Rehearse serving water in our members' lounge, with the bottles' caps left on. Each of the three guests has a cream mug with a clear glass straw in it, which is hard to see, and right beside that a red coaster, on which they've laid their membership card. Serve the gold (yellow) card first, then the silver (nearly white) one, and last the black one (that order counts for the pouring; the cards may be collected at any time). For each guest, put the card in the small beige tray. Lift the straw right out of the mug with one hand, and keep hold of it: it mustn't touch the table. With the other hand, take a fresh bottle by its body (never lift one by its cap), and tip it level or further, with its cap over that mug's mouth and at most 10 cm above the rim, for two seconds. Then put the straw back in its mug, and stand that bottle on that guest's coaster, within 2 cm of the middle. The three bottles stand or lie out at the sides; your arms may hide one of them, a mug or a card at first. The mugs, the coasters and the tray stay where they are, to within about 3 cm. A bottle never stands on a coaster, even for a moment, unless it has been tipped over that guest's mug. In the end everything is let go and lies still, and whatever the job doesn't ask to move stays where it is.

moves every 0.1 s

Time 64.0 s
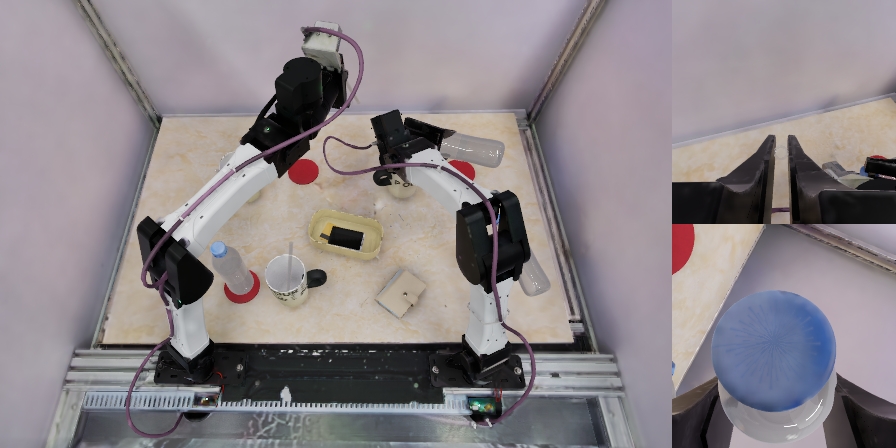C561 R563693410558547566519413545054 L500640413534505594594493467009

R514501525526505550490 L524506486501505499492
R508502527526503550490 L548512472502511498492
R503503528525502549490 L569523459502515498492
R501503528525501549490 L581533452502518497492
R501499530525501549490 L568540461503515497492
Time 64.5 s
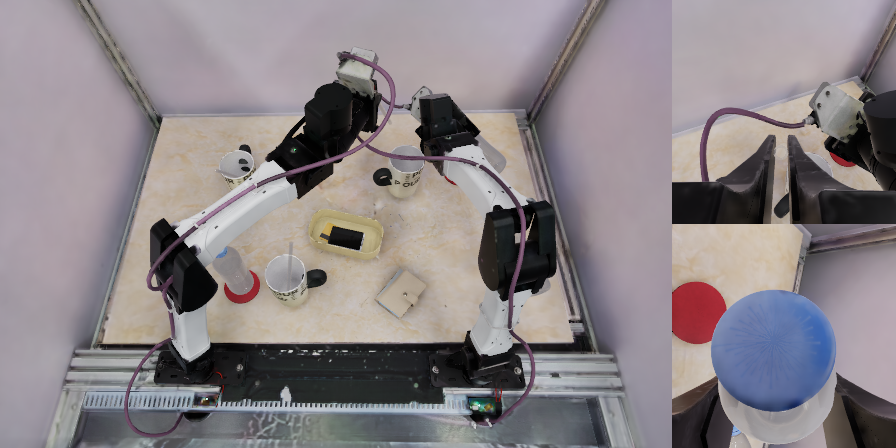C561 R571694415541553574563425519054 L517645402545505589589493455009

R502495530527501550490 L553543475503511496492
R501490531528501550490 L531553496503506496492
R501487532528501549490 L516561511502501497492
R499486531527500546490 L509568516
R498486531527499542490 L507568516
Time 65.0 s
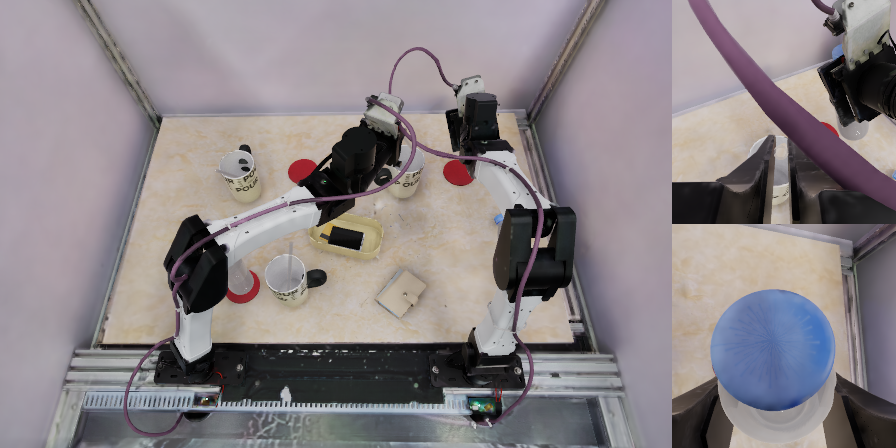C561 R580697421521550584595470494054 L531666396553503585585492447009

R496490527523498535490 L505565516502500498492
R495492524521498528490 L504563515502500498492
R494495522518497521490 L504556512
R493501520515497516490 L503552509
R493507517511496510490 L502543507501501499492
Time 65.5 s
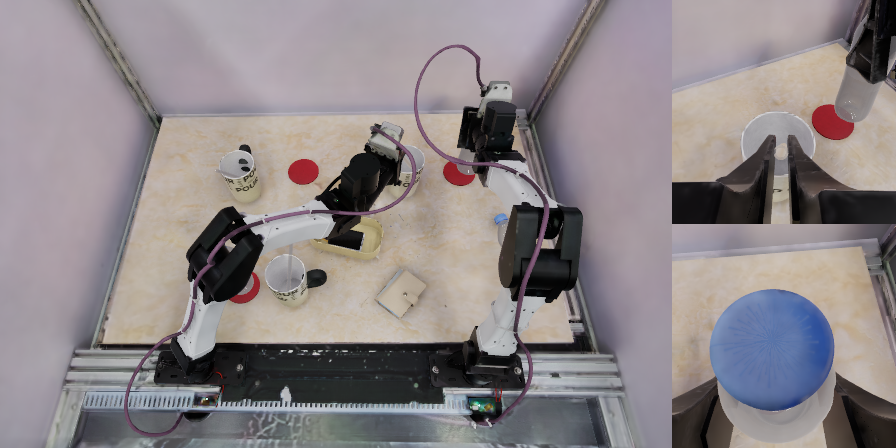C561 R582699424515542589599496486054 L533688400553504585585492448009

R493511515509496505490 L500536506
R493513514507496503490 L499529505
R493514513505496502490 L497527504500500500492
R493512513505496502490 L497526504
R492508514505495502490 L497526503
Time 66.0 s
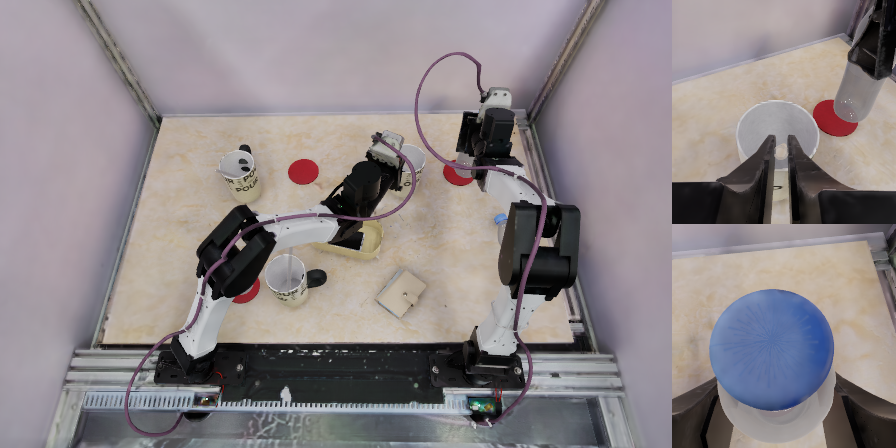C561 R582703424514542590599498485054 L534693401553503585585492448009

R492505513506495502490 L496524503
R492504513505495502490 L495522502499500502492
R492503513505495502490 L495520502
R492503513505495502490 L495518501
R492503513505495503490 L495518501
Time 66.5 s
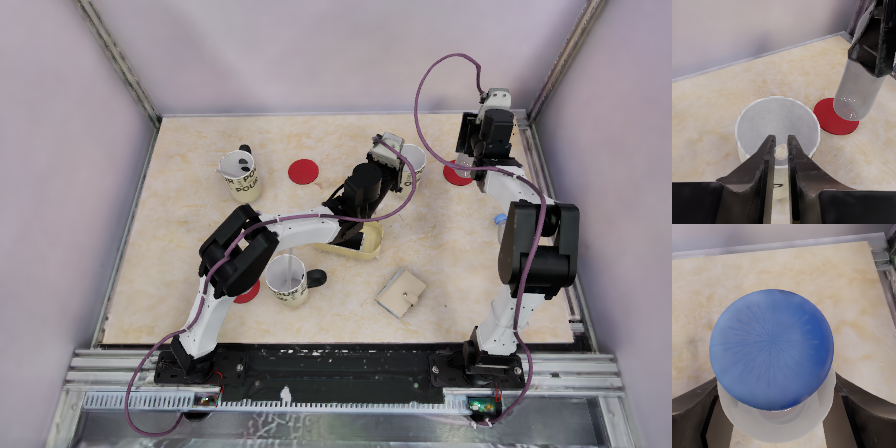C561 R582704424514541590599498486054 L535695401553503585585492448009

R493502512505496502490 L495518502
R495498509505497502490 L495518502
R497492507505499501490 L495517502
R499490505505500501490 L496513501
R500493502 L498506500
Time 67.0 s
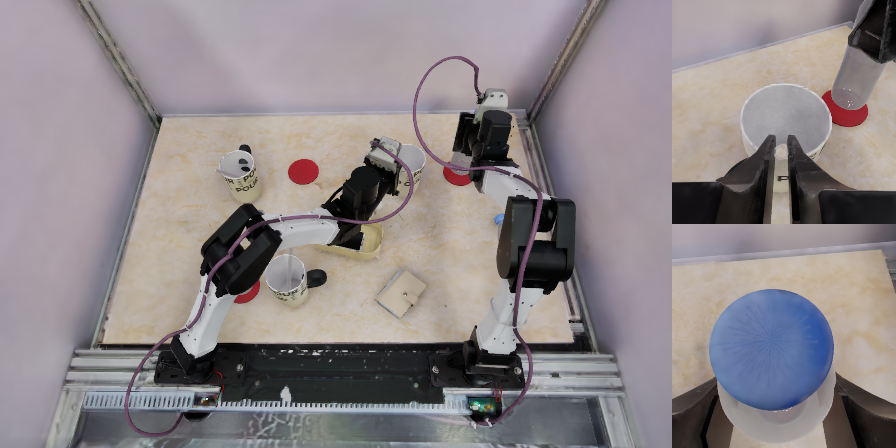C561 R581705427510538592599500489054 L533700402552505585585492448009

R501496500
L501499498
R501501498
R501501498
R501501498
R500501498
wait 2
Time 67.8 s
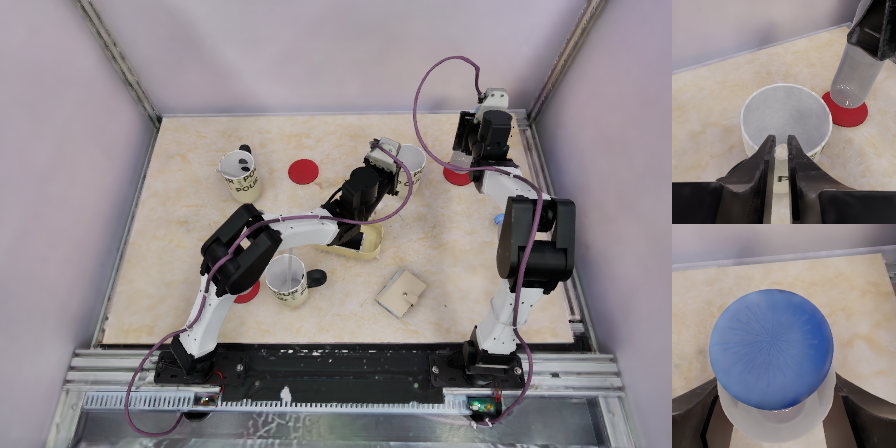C561 R581705427510537592599501489054 L533700402553504585585493448009

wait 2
R500506500 L501499499500501500530
R500513500 L501499499500501500530
R500516500 L501499499499501500527
R500516501
R500513504
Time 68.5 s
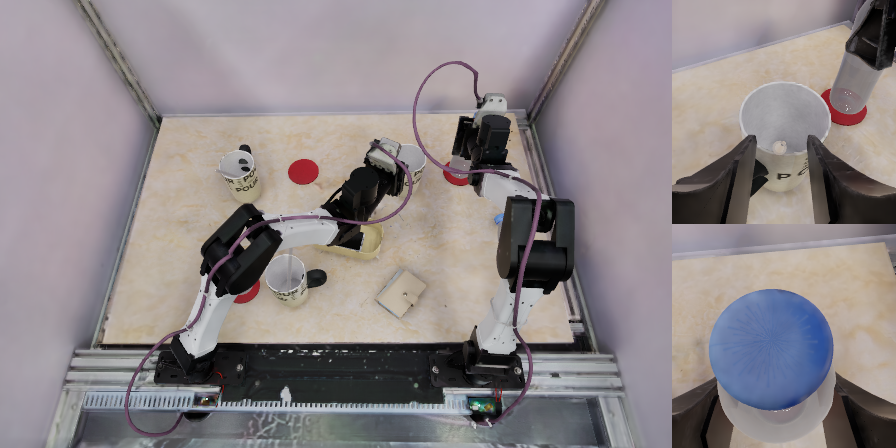C561 R580708426510539592599500489054 L533700401553505585585493447038

R500511505
R500511505 L500497501
R500511504 L500497501
R500509504 L500496501
R500508504 L500495501
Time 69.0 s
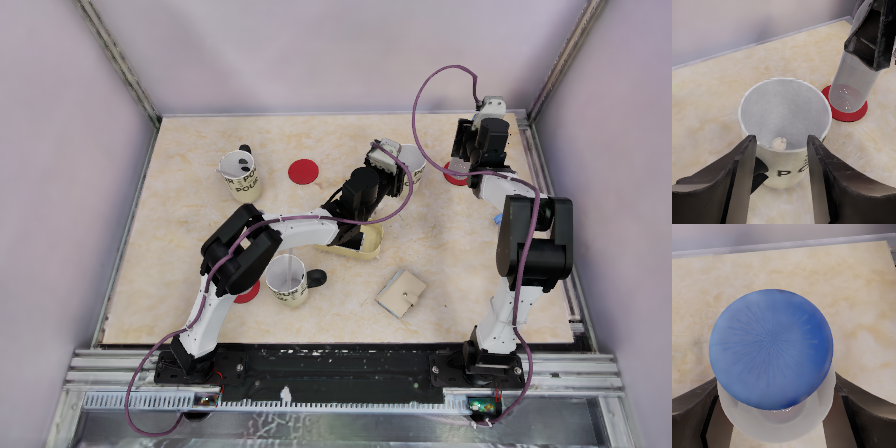C561 R580709426510538592599500489054 L533701401553506584585493447038

R500507504 L500495501
R500506504 L500495501
R500507503 L500494501
R500507503 L500495501
R500504502 L500495501
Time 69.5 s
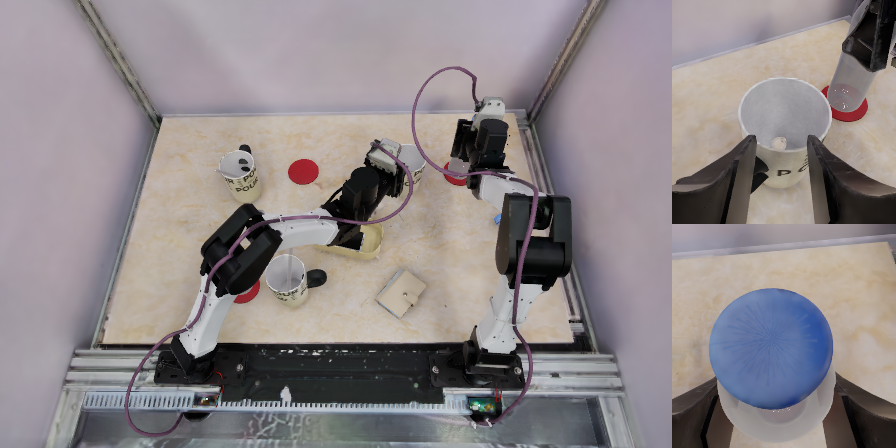C561 R581710427510537592599501489054 L533701401553506584585493447038

R500502501 L500495501
R500503500 L500495501
R500503500 L500495501
R500502500 L500495501
R500502499 L500495501
R500503499 L500495501
R500502499 L500495501
R500502499 L500495501
R500502499 L500495501
R500502499 L500496501
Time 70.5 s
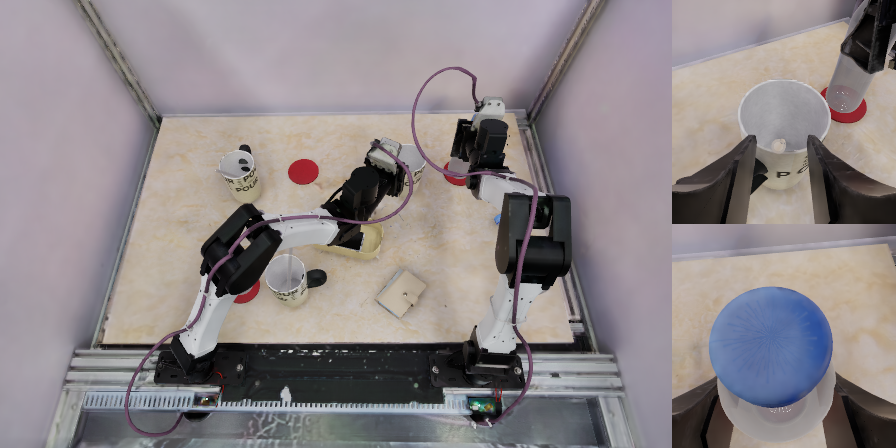C561 R581710427510536593599501489054 L533700401553506584584493447038

R500502499 L499497500
R500502499 L499498500
R500502499
R500502499
R500502499
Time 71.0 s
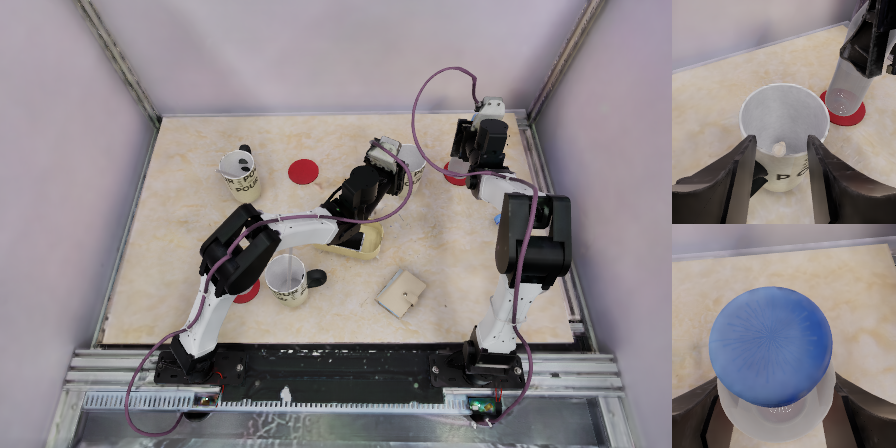C561 R581710427510536593599501489054 L533699401553505584584492447038

R500502499 L500502500
R500502499 L500502500
R500502499498499500537 L484495482499499501500
R500502499498499500537 L467488463497499501500
R500502499498500500530 L441491458491498503500
R501503499 L427492463486497503500
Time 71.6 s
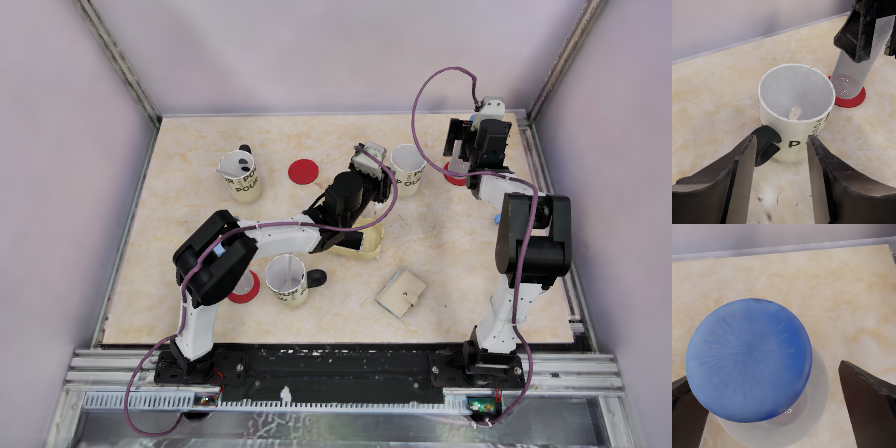C561 R580710427510536593599501489089 L522694393553508585585491448038

R499494474497500500500 L417504478480495503500
R497486449495499500500 L407525490473494506500
R497488427489498499500 L405542493469494508500
R499483420485496498500 L409549489468495508500
R509495425475492496500 L415549483468496506500
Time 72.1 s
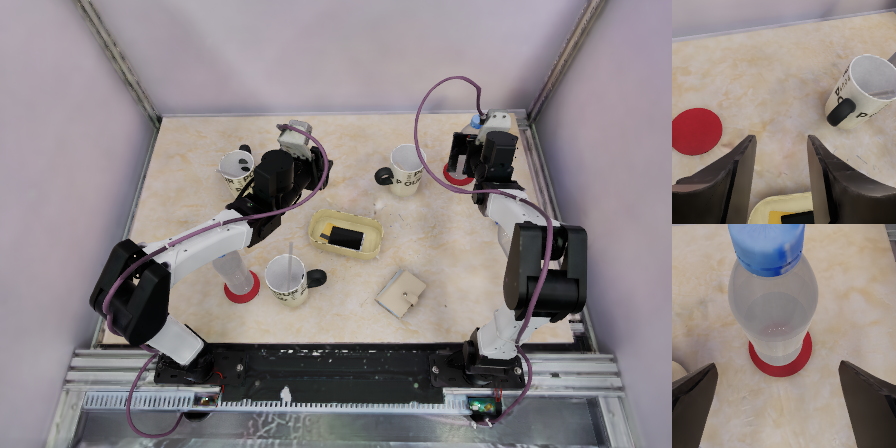C561 R580705409509543590599500490089 L484686394542523588590481462038

R517522424461488495500 L418545480469496505500
R523543424450486495500 L418542479470495503500
R523545426446484496500 L418540478471494502500
R522538427447482498500 L420539477472493500500
R522536426447481499500 L423538478473493499500
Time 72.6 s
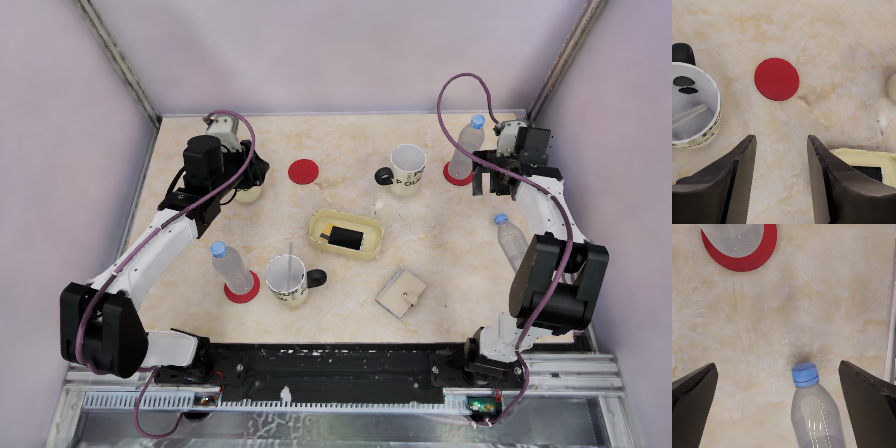C561 R591712389504579561600492503089 L448688392529543586595473482038

R521533428450482501500 L430533482476493498500
R520528433454482502500 L437525488480494497500
R514520447464485503500 L453516496486497499500
R510513460473488502500 L467513502490500500500
R505507470481491502500 L482518504491502501500
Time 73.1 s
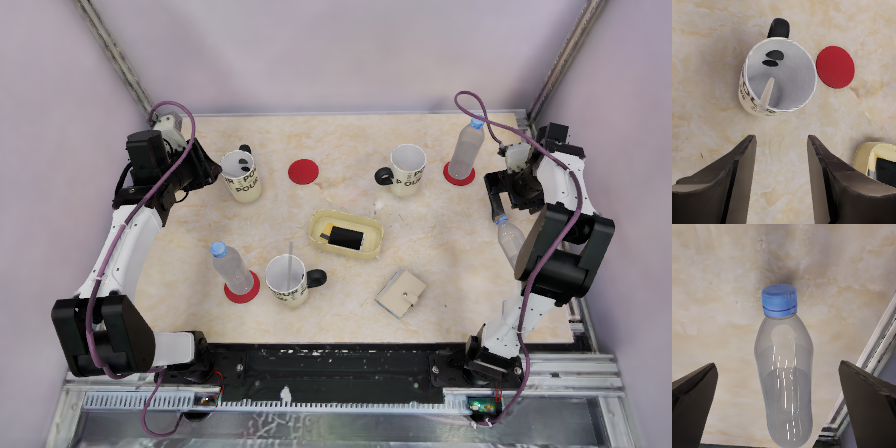C561 R600721375497597524598498519089 L423688392519553583595468499038

R504503478486494501500 L489523504491503501500
R503501484491496500500 L495523503492503501500
R503501488493498500500 L497519503493503501500
R501500489494498500500 L500517503494503501500
R500500489494499501500 L501517502494503501500
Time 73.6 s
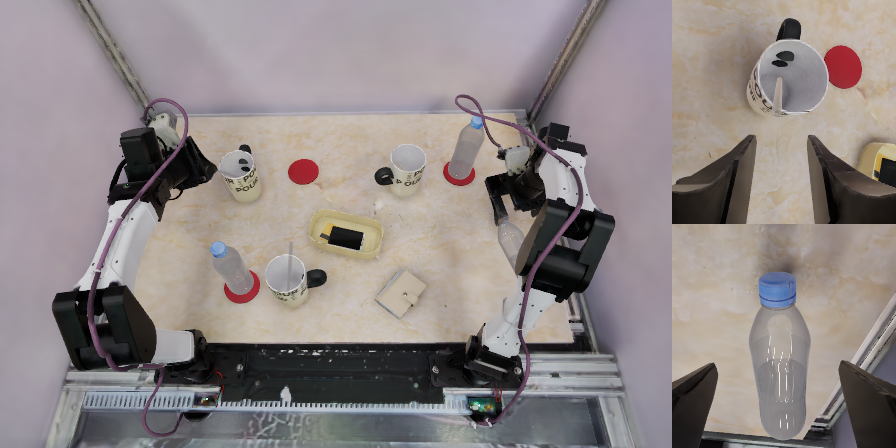C561 R601722373497598519597499522089 L420689392518554582595468500038

R500500489495499501500 L501518502494503501500
R499500489495499501500 L501519501494503501500
R500500489495499501500 L501519501494503501500
R499500489495499501500 L501517501494502501500
R499500490495499501500 L500511500496501501500
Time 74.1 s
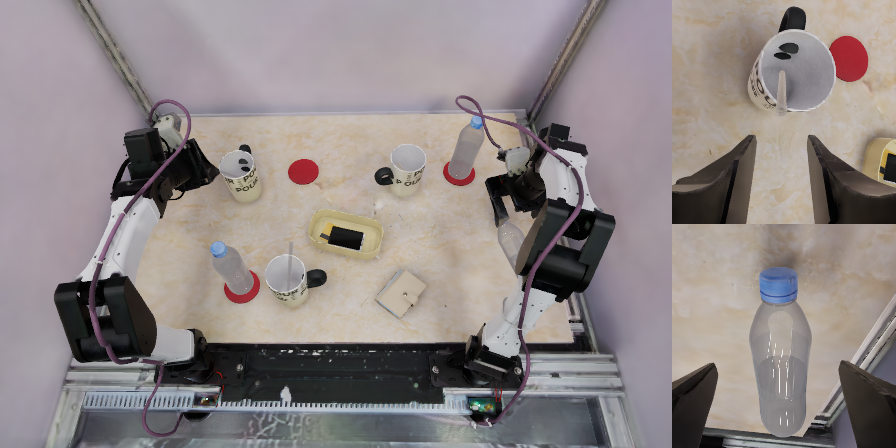C561 R601722372496598517597500523089 L420694393520559579595468500038

R499500493496499501500 L500503500
R500500496
L500497500
L500498500
hold
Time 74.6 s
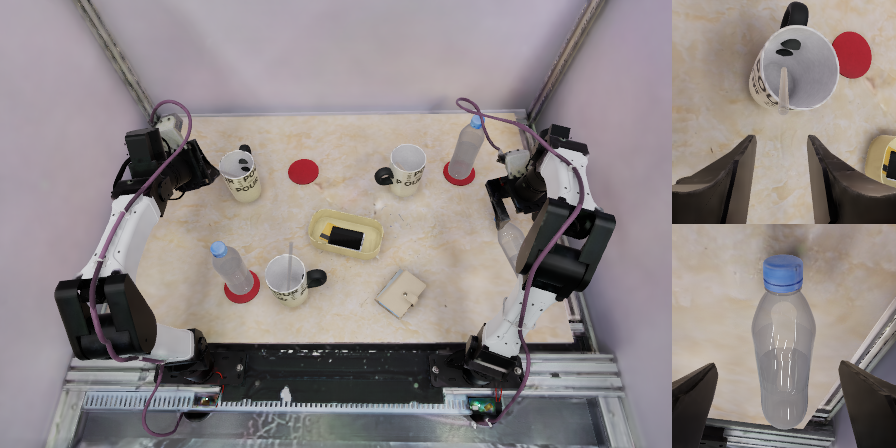C561 R601722370495599514597502524089 L420694393520559578595469500038

hold
hold
R506516495502500499500 L503506512502500500500
R512533488504499498500 L506513523503499500500
R513542480504499498500 L507518526
R510539477503499499500 L506520525501499500500
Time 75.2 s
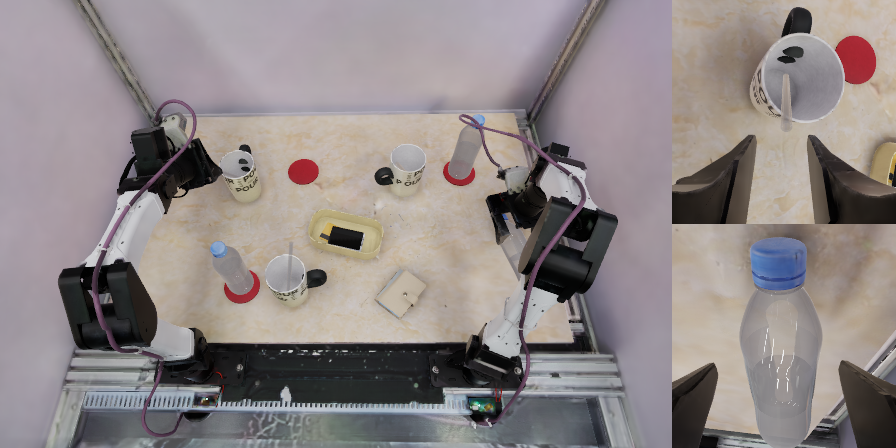C561 R603733363494599510597504523089 L421698397520560578595469499038

R507521489506499498500 L506514519
R505510497508498497500 L504508515
R503505498507498498500 L504505513503498499500
R501505496506499499500 L503504512502498499500
R500504496504499499500 L503505510
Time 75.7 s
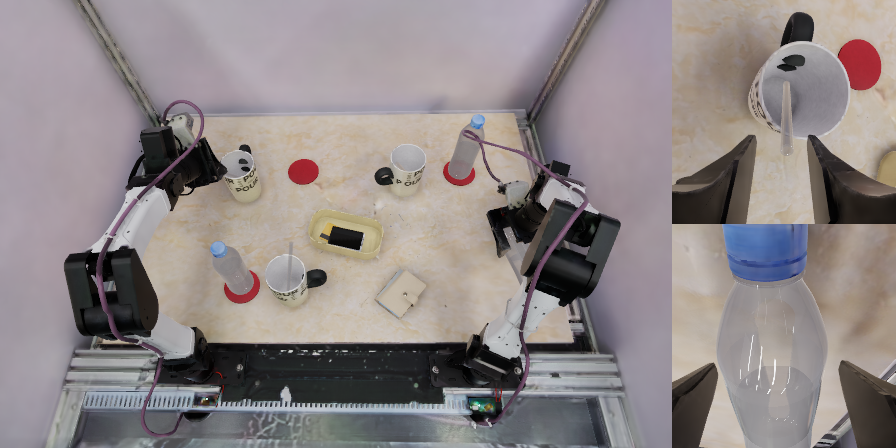C561 R605739360495599512597502524089 L422702400520560578595470499038

R499503495504500500500 L503506508
R498500496503500500500 L503503507
R497499496 L503500506
R497497497 L502501505
R496497498503500500500 L502501505
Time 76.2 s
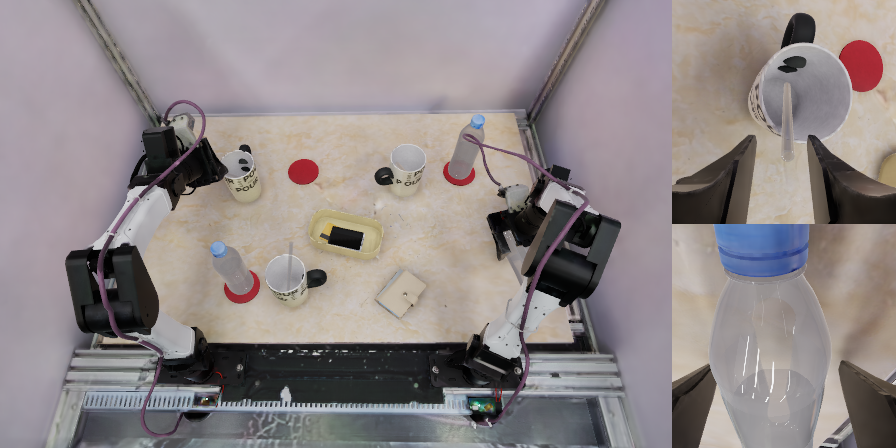C561 R605741358495599512597502523089 L422702401519559578595470499038

R497496498503500500500 L502501504
R497496498503500500500 L501502502
R496496498 L501502501
R497496499 L500502500
R498497501 L500503499
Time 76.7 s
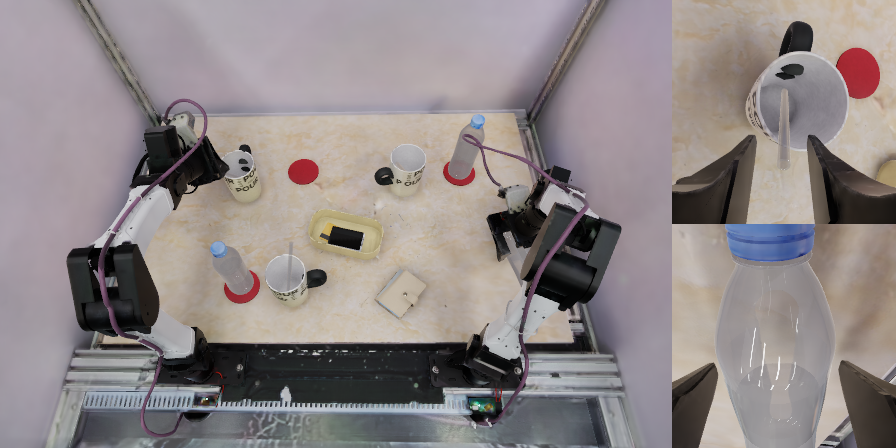C561 R605740358496599514597500523089 L423702402519558579595469500038

R498500501 L500503498
R498502500 L500502498
R498502500 L500502498
L500502498
L500502498
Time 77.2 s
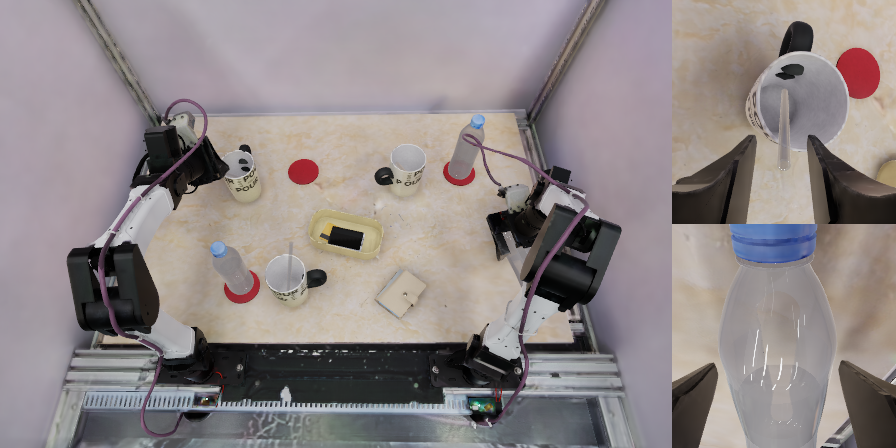C561 R605740358496599515597501524089 L423702402519558579595469500038

L500502498
R500500500500500500460 L500502498499500500462
R500500500500500500460 L500502498499500500462
R500500500500500500463 L500502498499500500475
R500500500500500500485 L500503498499500500492
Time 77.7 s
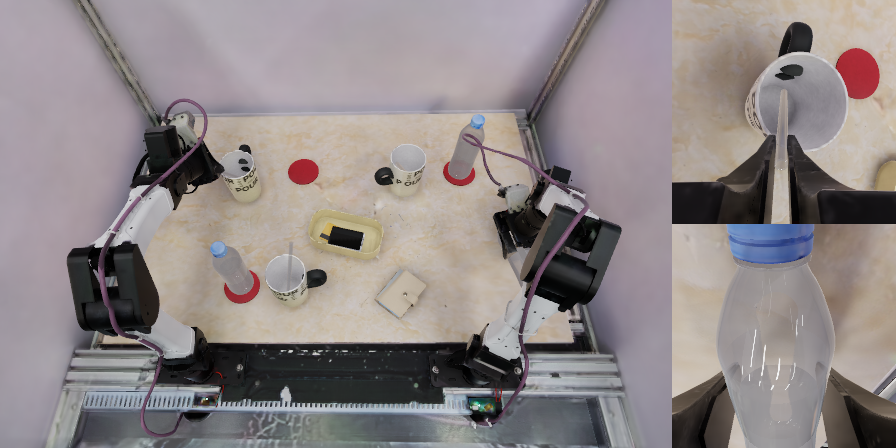C561 R605740358496599515597501524055 L423702402519558579595469500008

R500500500500500500487 L500503498499500500492
R500500500500500500489 L500503498499500500492
R500500500500500500489 L500503498
R500501500500500500489 L500502498
R492480499499498499490 L498480489496501500492
R485459498498496498490 L496458479493501499492
R463449508503489494490 L494436475493501499492
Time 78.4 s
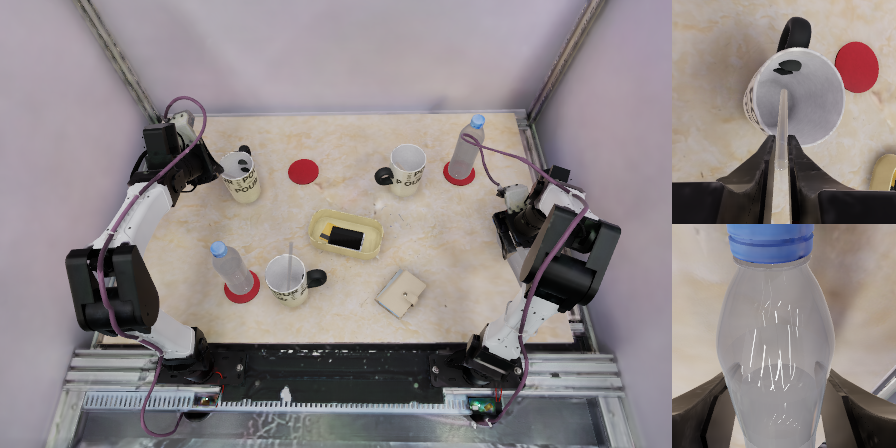C561 R603737357495599513597502526054 L423699400519562576595468502009

R445442521509482488490 L493417474496501499492
R427450531516476484490 L491411477
R420461531518475484490 L492417477
R423473526518477484490 L490430481499501500492
R428479525519480484490 L487440484499501500492
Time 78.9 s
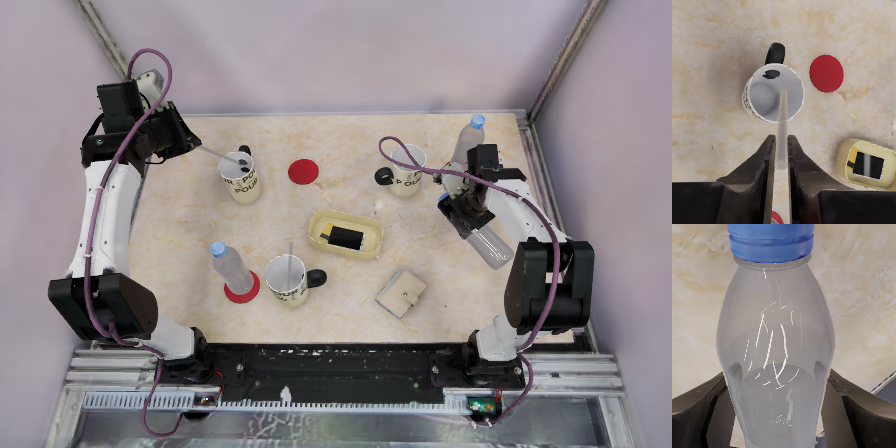C561 R570722367499596529579483559054 L419667396518560578595468502009

R430479528522481484490 L471460497499496501492
R429474532526481485490 L456479508500492501492
R428470534530482486490 L450497513499490501492
R426468536531483487490 L451503514501490501492
R425467537533484488490 L466498511503493501492
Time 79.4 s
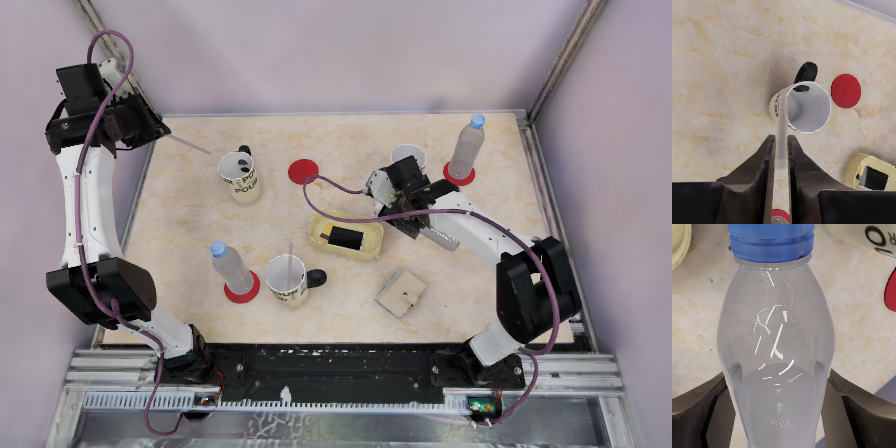C561 R538718373498587549552459575054 L404664399508562578593468516009

R423467540533484488490 L477490509505496502492
R421463546535484489490 L486485509506498502492
R418455551537484491490 L489485509506499502492
R417448555539484492490 L491485508506500502492
R416444556539484493490 L493483507506500502492
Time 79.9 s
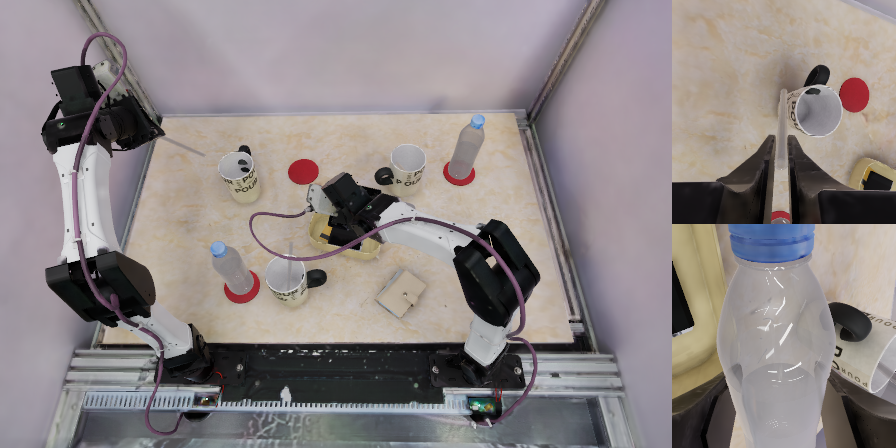C561 R508715382491572568523435572053 L401666400507563577593468518009

R417441558540483492490 L495481507507500502492
R418439558540483492490 L495481507507500502492
R419436559541482492490 L495481507507500502492
R420432560542482493490 L495481507507500502492
R421429558544481493490 L495481506506500502492
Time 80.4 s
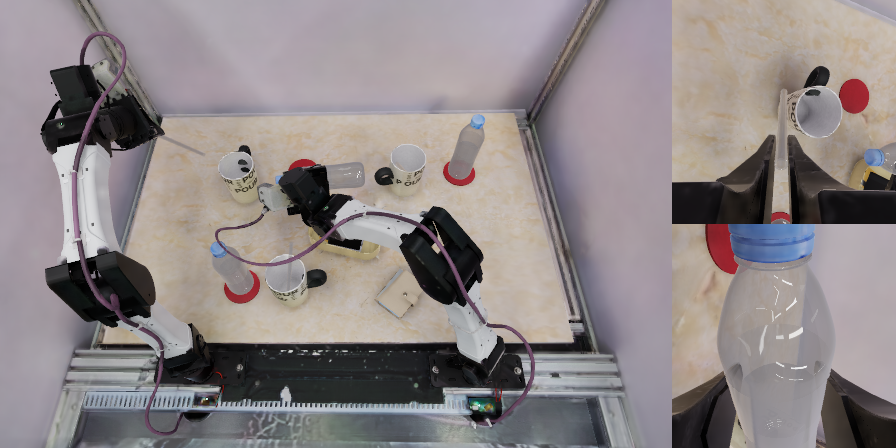C561 R481710398477553582496416553053 L400665400506563577593468518009

R421427555545481494490 L495483506506500502492
R426430546543482495490 L496489504504501502492
R430432539542482497490 L498497502
R445438528536486500490
R457443520530489502490
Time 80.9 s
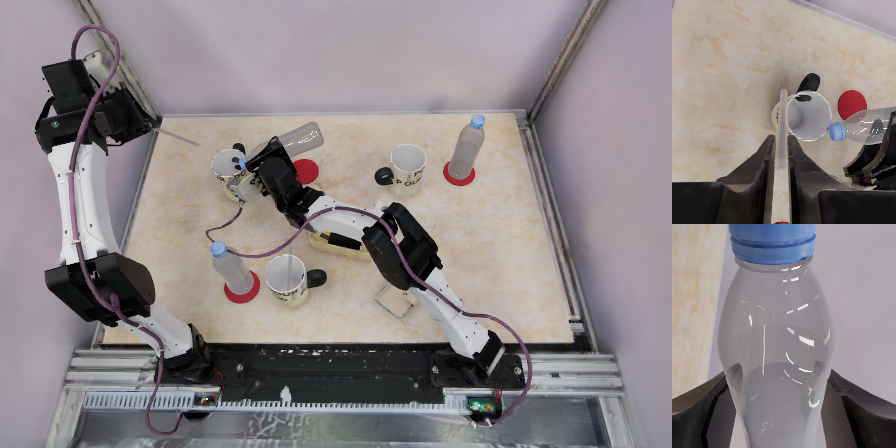C561 R454702417459525588474405515053 L399661401505559581594469517009

R472451513524493504490
R481455510519496505490
R489458507516499507490
R493459506513501508490
R497459505512502509490
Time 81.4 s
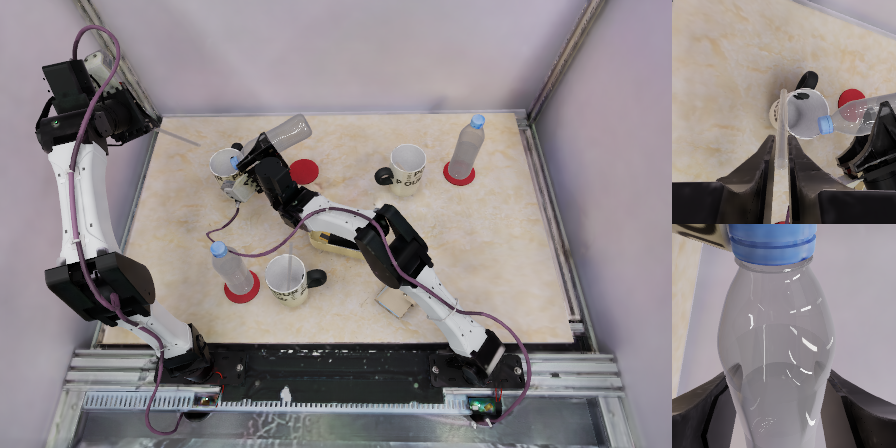C561 R449701419454519587469405505053 L399661401506559581594469516009

R497459505511502509490
R498459504511502510490
R498459504511502510490
R498459504511502510490
R499461504511502510490
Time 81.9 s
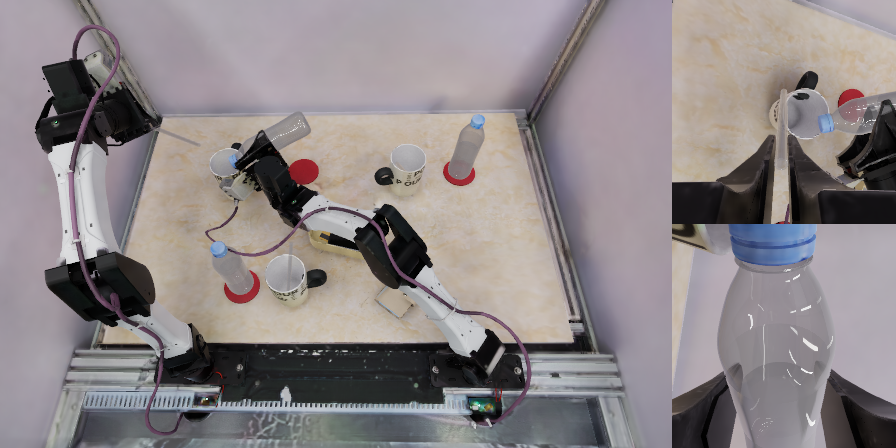C561 R448699420454517587470405502053 L399661401506559581594469516009

R500466503509502509490
R501475501507502507490
R502486500504502504490
R501493500502501502490
R500497499
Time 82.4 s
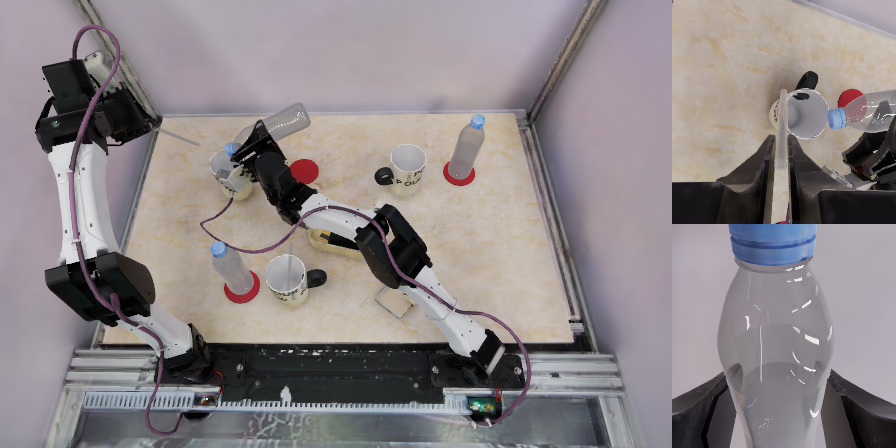C561 R448691421455507589476403496053 L399661401506559581594469516009

hold
hold
R499501499
R499501499
hold
R499501499
R499501499
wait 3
R492503501
R485504503499500499490
R482503504
R483508503
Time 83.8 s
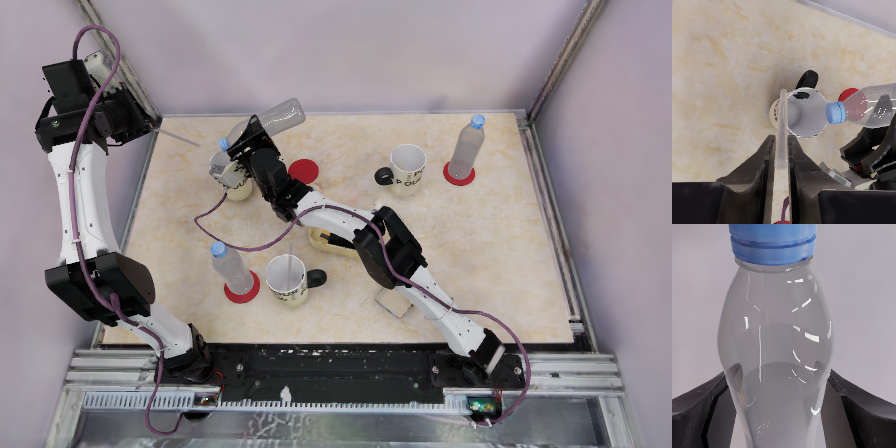C561 R445688422454504589479402494053 L399661401506559581594469516009

R489514501497500497490
R493516502497501497490
R497514503498501497490
R499509503
R500508502
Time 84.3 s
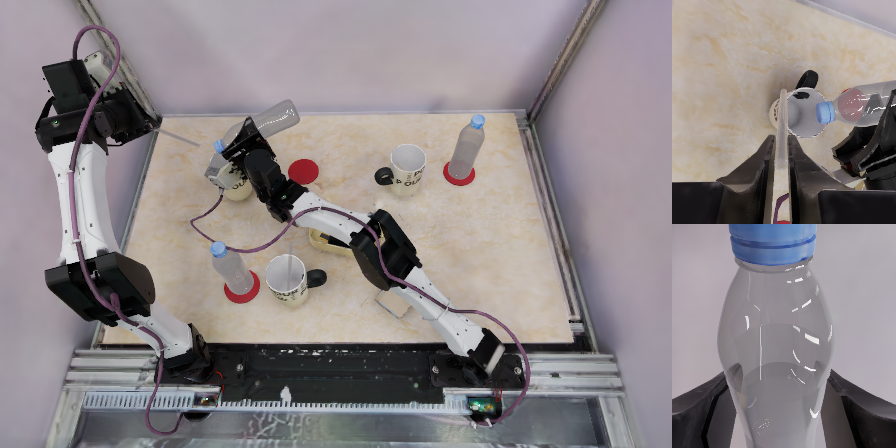C561 R442690422454506588477403495053 L399661401506559581594469516009

R500506502
R500505502
R500506502
R500507502
R501508502
